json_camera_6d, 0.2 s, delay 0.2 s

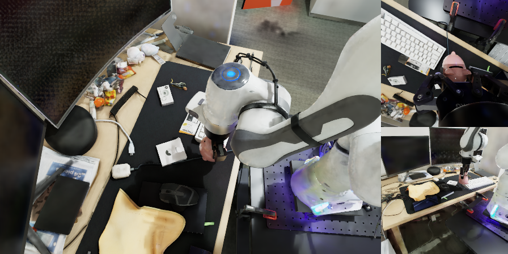R 72 60 770, -1 47 88, 18 87 -46, 71. Camera 839, 0 -46 -89
{"arm": {"position": [0.072, 0.060, 0.770], "rotation": [0.984, -0.154, 0.087, 0.177, 0.870, -0.460], "gripper": 0.071}}

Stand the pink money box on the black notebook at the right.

{"arm": {"position": [0.068, -0.001, 0.804], "rotation": [0.995, -0.087, 0.049, 0.100, 0.887, -0.450], "gripper": 0.031}}
